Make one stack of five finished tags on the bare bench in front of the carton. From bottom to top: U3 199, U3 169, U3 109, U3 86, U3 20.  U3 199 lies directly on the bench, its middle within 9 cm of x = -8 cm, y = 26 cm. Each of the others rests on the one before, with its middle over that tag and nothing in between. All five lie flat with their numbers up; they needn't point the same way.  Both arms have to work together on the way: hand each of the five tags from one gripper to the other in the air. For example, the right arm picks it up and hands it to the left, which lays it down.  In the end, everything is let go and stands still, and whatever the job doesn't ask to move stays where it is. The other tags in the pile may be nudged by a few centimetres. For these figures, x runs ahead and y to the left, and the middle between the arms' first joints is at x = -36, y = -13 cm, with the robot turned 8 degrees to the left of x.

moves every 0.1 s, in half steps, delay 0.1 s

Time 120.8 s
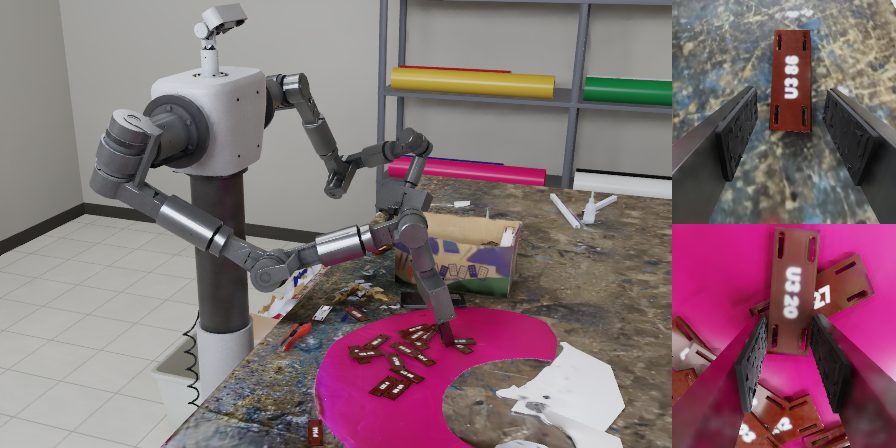C520 R564713639531595505516501401028e466659624 L537710786464581454424502565043e505670862

R500500500500500500492
R500500500500500500492
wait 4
R500482500 L500482500
R500464500 L500462500
R485442516499492498490 L501430497
R467428533499486498490 L501404497
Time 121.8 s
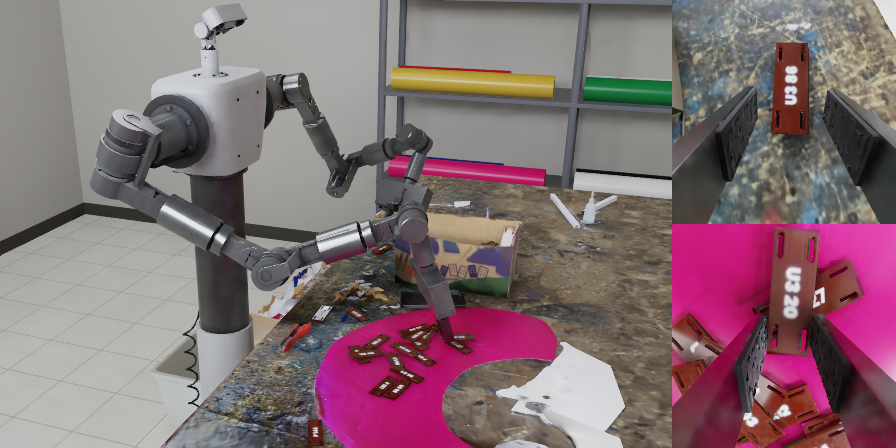C520 R562708639530595506517500401028e466658624 L537705786463581454423502564043e508669861

R442442557502476499490 L502396470500502500500
R421458575502468499490 L499398445502506499500
R413468582502466499490 L494422411502508499500
R413468584502466499490 L488446390502508499500
R413468584500466500490 L476458381500506500500
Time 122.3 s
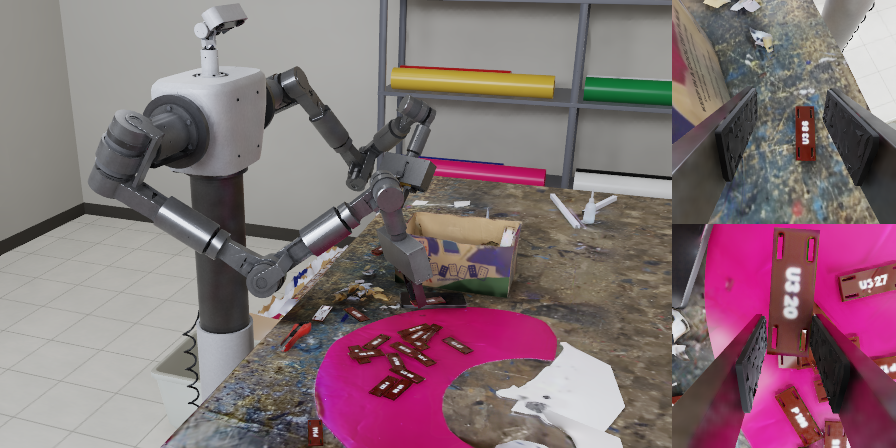C520 R545694656529595514541501409028e462663627 L536681771461581457426500567043e523661851

R413468582500464500490 L468460382
R413468582502464499490 L464466381
R413468582502466499490 L464468381
R418470578502468499490 L471472379
R425470574502470499490 L481474377
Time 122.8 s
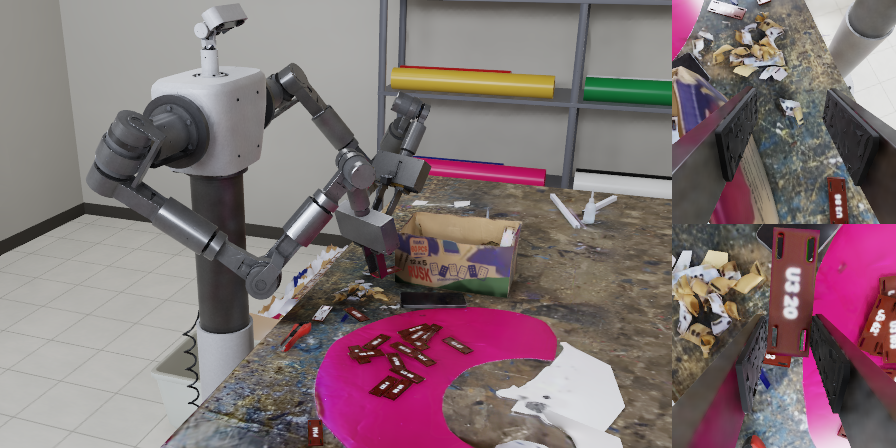C520 R522685678523594523568502426028e459667635 L527673740460582458427499568043e532659824

R443478554500476500490 L491476376
R461484539500484500490e506494504 L499478373
R481492519500492500490e509494488 L498490382499498498500
R497498503 L495502391
L490518429
